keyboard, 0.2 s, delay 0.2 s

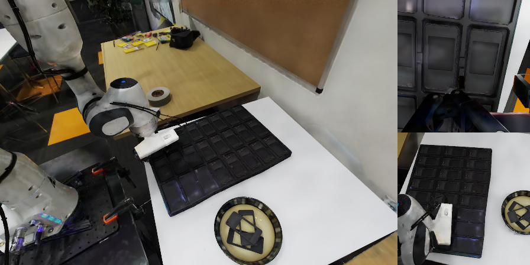R -218 600 453, 4 100 -1, -85 3 -53, 63. Camera 696, -7 71 70, 100 10 0

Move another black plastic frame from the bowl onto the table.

> d4 f1 s1
